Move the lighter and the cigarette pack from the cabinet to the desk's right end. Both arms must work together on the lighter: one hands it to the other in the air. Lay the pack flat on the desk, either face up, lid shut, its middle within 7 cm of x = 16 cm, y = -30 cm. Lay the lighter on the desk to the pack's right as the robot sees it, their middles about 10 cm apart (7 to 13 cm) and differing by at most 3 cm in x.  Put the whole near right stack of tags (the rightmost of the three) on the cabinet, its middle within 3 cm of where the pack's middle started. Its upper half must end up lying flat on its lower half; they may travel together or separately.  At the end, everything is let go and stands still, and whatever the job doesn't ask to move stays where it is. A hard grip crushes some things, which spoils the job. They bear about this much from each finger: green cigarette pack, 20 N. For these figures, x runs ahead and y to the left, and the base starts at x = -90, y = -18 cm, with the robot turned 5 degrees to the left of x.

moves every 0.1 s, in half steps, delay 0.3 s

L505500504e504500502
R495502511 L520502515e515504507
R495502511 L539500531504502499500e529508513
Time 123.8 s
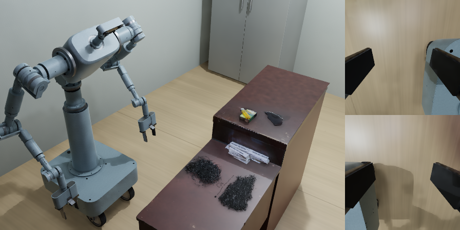C535 R349922609508599492443498418088e280796653 L456918781510599491440499420088e396788836

R497502507 L560498543507502500500e544510520
R496502508 L579494552506502501500e558512522
R497502507 L599488559506502501500e570512529
R498502504 L618478565507502500500e582510532
L634464564504502499500e591506534
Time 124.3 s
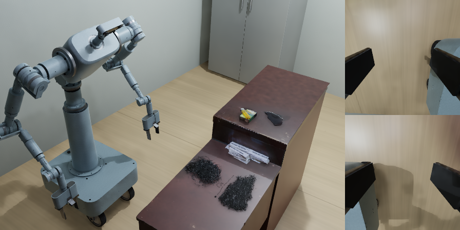C535 R349922609508599492443498418088e280796653 L469917793508600495440501420088e406789841

L648450559503502498500e599500535
L658434552500504497500e608494533
L666416543498506497500e613486534
L671398532495504496500e617478532
L670378518492506496500e619470528
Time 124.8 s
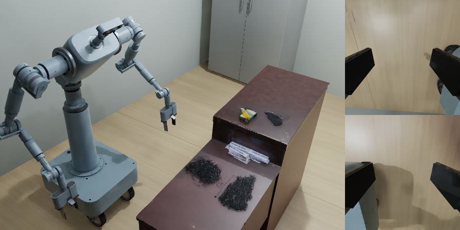C535 R349922609508599492443498418088e280796653 L501906807507600497438502422088e428789848

L670358506490510493500e615460526
L661344495487512489500e611452524
L647330486485514489500e604444521
L630318476485518489500e599438518
L615310469483520487500e592434515
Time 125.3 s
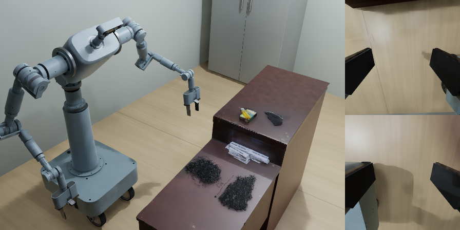C535 R349922609508599492443498418088e280796653 L548868809510598485431496428088e460779857

L598306464482522486500e581432513
L578310464484524484500e571430510
L558318464487524485500e561432510
L540332466488522487500e552436507
L528350470488522487500e542440507
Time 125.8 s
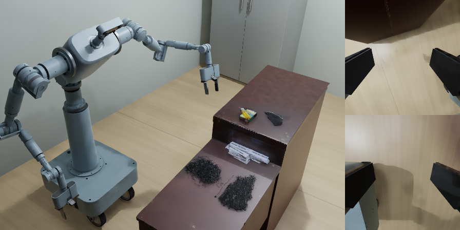C535 R349922609508599492443498418088e280796653 L572817799515593465416493446088e481762861

L516372474491520487500e533448506
L508398480495514489500e525458504
L506426488497510492500e518470502
L504460495499506496500e512482499
L504484499e504494499
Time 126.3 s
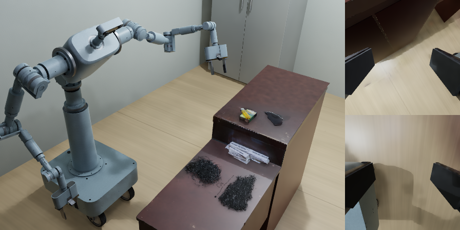C535 R349922609508599492443498418088e280796653 L576784792517587454408498462088e490750862

L505498504
L505500504
L504500502
L504502502
L504502502
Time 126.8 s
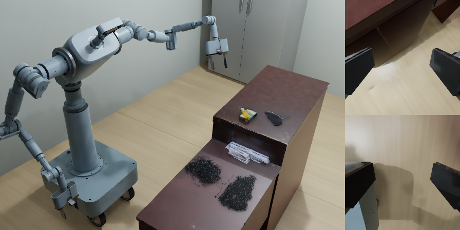C535 R349922609508599492443498418088e279795651 L576778790517587453406499465088e492747862

hold
R496496491e495498496
R487486465496500498500e483494483
R473470431495500496500e463484465
R463452401492498496500e449476446
R459432374487494492500e435464431
R463408359487492489500e427450419
R470386352487488489500e425438406
R488364353483482487500e427424395
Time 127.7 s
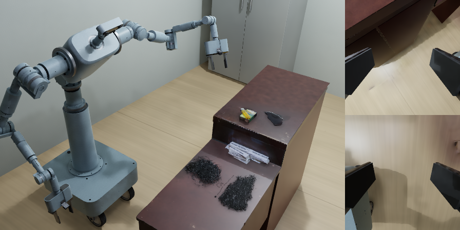C535 R343912589513598487445496417088e270789641 L576778790517587453406500465088e492747862

R509344365485476486500e432408389
R531332389488470487500e442398384
R551326417488466487500e455386382
R565326451491460487500e468378383
R577334487495456489500e484376388
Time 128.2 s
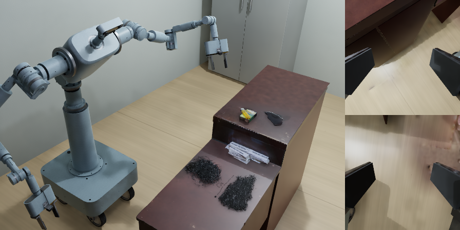C535 R344873553529593479460492409088e253768614 L576778790517587453406500465088e492747862

R583348519497456490500e500378394
R581366548500456493500e514384403
R570386570503456498500e526392413
R560406580506458498500e532404425
R546424581506464498500e535416438
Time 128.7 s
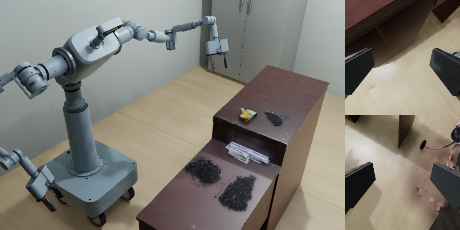C535 R367827555547588494502492400088e250736584 L576778790517587453406500465088e492747862

R531444571506472501500e531434453
R518464556506478501500e527454466
R511478532503486500500e514472482
R500496514e507490493
hold
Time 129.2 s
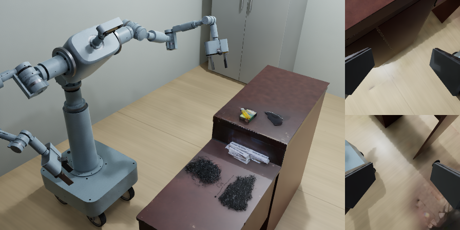C535 R377811574546588512530497405088e256718570 L576778790517587453406500465088e492747862

hold
hold
hold
B504497500
B508494499
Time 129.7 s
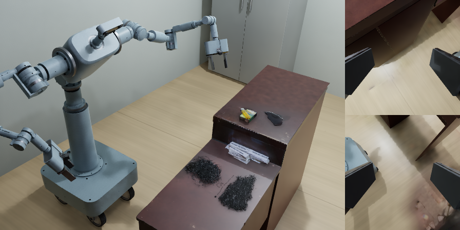C535 R377810575546588513531498405088e257716568 L576778790517587453406500465088e493747862

B511491498
B514489497
B515488497
B515488496
B515488496
B515488496
B515488496
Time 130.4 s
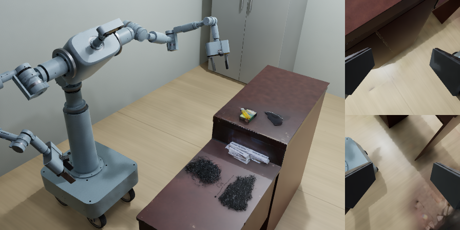C535 R378810569546588512530498405088e258716564 L578778784517587453406500466088e495747856

B515487496
B515487496
B515487496
B515488496
B516488496
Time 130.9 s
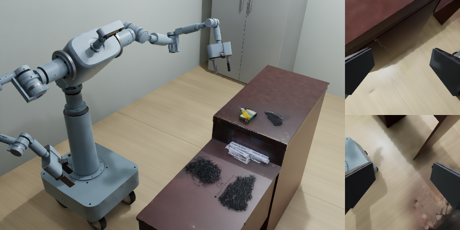C535 R378810563546588512529498404088e258715559 L581778776516587453406500467088e498747849

B516488496
B515488496
B515487497
B515488496
B515488496
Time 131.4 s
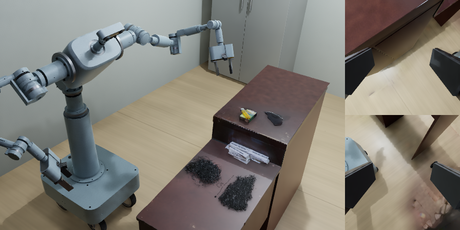C535 R378810558546588512529498404088e258715554 L583778768516587453405500468088e500747842

B515488496
B515488496
B515487496
B515487497
B516487496
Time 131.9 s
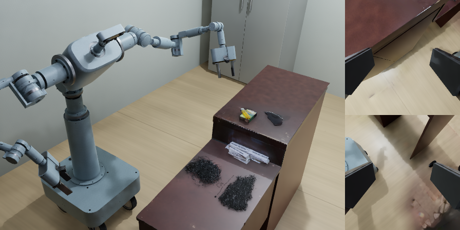C535 R378810551546588511528498404088e258715548 L585778760515587453405500469088e503747834

B516488496
B516488496
B515488496
B515488496
B515488496
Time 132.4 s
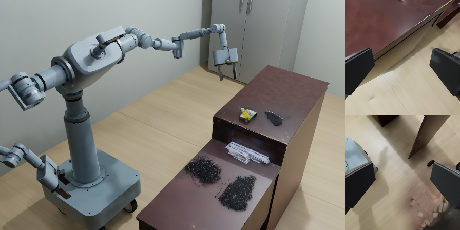C535 R378810545546588511527498404088e259715544 L587778752515587453405500469088e506747828

B515488496
B515488496
B515487496
B515487496
B515487497
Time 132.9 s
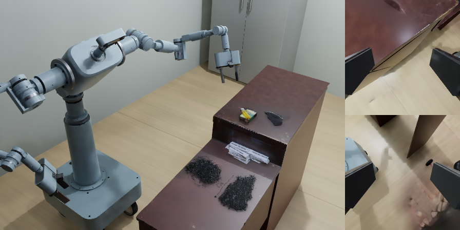C535 R378810539546588510526498403088e259715538 L589778744514587452405500470088e509747820

B515488496
B515488496
B515488496
B515488496
B516488496
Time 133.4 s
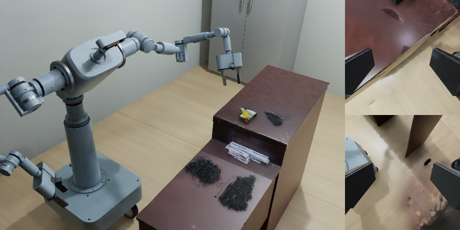C535 R378810533546588510525498403088e259715534 L590778736514587452404500471088e511747813

B516488496
B516488496
B515487496
B515487496
B515487497
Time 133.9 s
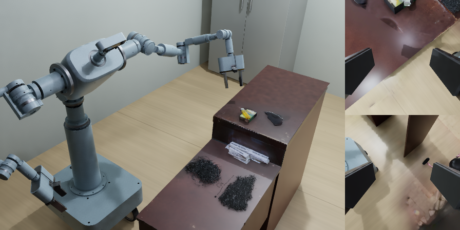C535 R378810526546588510524498403088e258715528 L592778727514587452404500472088e514747805

B515488496
B515488496
B515488496
B515488496
B515488496
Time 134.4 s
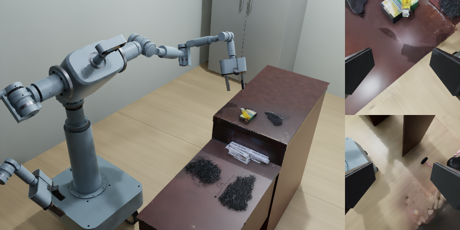C535 R378810521547588509523498403088e258715523 L594778720513587452404500473088e516747798

B515488497
B515488496
B516488496
B516488496
B516487496
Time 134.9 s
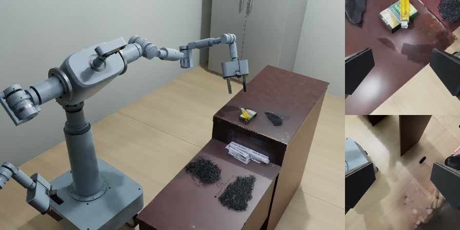C535 R378810514547588509522498403088e258715518 L596778711513587452404500474088e518747790

B515487496
B515487496
B515488496
B515488496
B515488496
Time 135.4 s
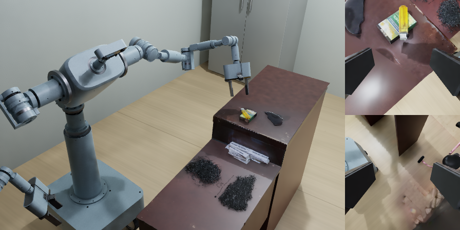C535 R378810508547588508522498402088e258715513 L597778704512587452403500475088e520747783

B515488497
B515488497
B515488496
B516488496
B516488496
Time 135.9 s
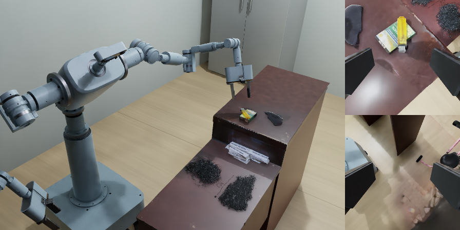C535 R377810502547588508521498402088e258715508 L598778696512587452403500475088e522747776

B516487496
B511490497
B507493498
hold
hold
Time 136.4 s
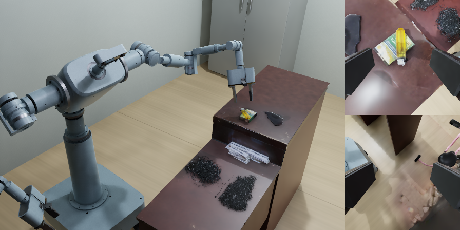C535 R377810496547588507520498402088e258715504 L600778688511587452403500476088e524747770

hold
hold
L503504500e497492506
L507516496500498500500e495472518
L508530490500496500500e493452528
L505540487501496501500e496440528
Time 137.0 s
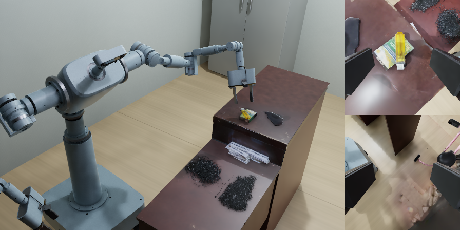C535 R377810495547588507520498402088e257715502 L601779686512586451403500476088e525743769

L501542486e501444518
L499532490e502462509
L499514499e501484504
L499504501
hold
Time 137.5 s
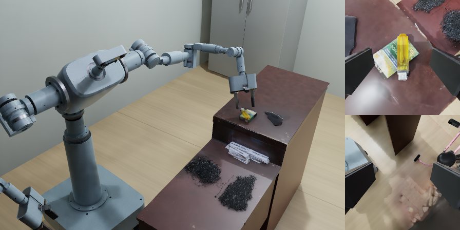C535 R377810495547588507520498402088e257715502 L602786682513587452403500474088e524734773

hold
hold
L499508499500498500460
L499516499500498500460
L499518499500500500472
L499518499500500500489
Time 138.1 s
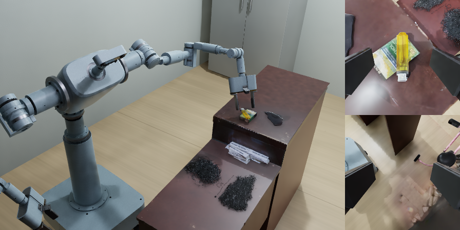C535 R377810495547588507520498402088e257715502 L603787682513587452404500473070e524733773

L499516501500500500495
L499514501
L500512500
L500512500
L500508500500500500475
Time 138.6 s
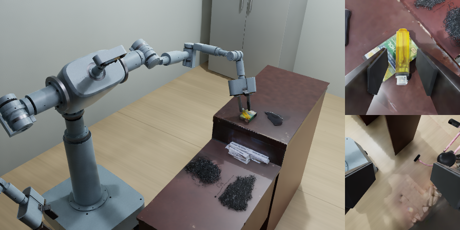C535 R377810495547588507520498402088e257715502 L602791682513586452404499472043e524734774

L500504500500500500475
L500500500500500500491
L500500500500500500495
L500502500500500500495
L499500501500500500495
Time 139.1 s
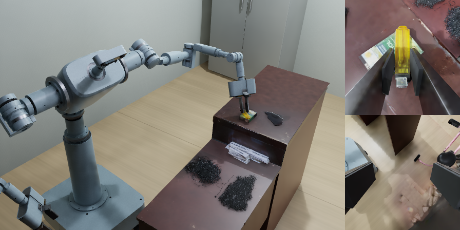C535 R377810495547588507520498402088e257715502 L602793682513586452404500472023e524734774

L499488501500500500505
L500480500
L501474499
L501472499
L500474500
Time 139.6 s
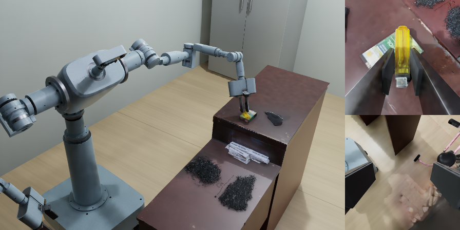C535 R377810495547588507520498402088e257715502 L602791682513587452404500472023e524734774

L500476500
L501486499
L501496499
hold
hold
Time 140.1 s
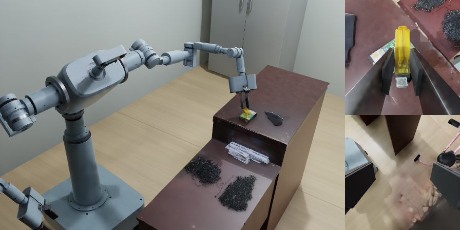C535 R377810495547588507520498402088e257715502 L602785682514587452404500473023e525732773

hold
L501496499e504492499
L504488496504504499500e510478496
L509480492507508496500e519460494
L516468482506512495500e525442488
L518460473509514492500e532428479
L518452457510518491500e538414468
